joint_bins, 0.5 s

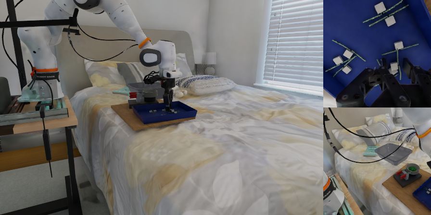R joints -28 46 0 -99 2 148 6, 595 -304 54, 5 2 -100, 59 81 4, 36. Camera 164 -1309 344, 35 90 -25, 93 -36 0

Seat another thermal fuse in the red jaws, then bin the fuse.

128 128 128 128 128 128 128 0
